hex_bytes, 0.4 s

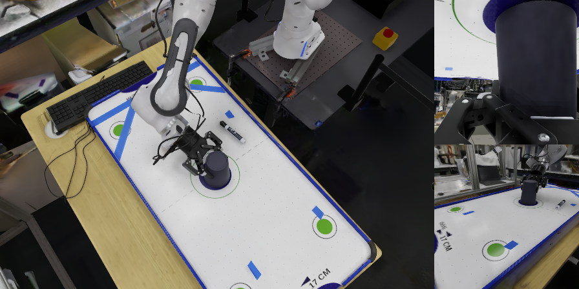R 6 1048 455, 72 50 -48, 55 0 84, 78. Camera 1210, 0 89 46, 100 0 0

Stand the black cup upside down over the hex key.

7E37FF7F37F57FC7EB002
